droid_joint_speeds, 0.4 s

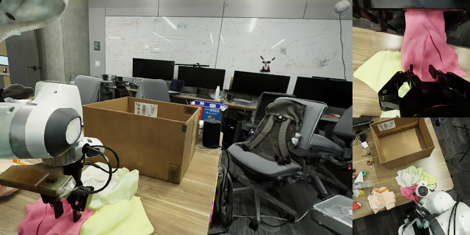R joints 5 20 -3 -162 -18 182 20, 343 41 48, 0 0 -100, 0 100 0, 46. Camera 3 -264 436, 96 12 -25, 15 -99 9

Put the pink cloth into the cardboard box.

[-0.02, 0.00, 0.01, 0.00, -0.01, 0.01, -0.01, 1.00]
